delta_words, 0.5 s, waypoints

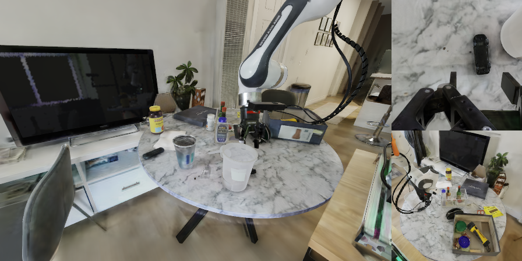R 227 341 551, 4 92 -39, -95 -9 -30, 60. Camera 430, 0 43 90, 100 0 0

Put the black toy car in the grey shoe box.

R left 15 down 57 near 24 tipnear 2 ccw 1 open 1
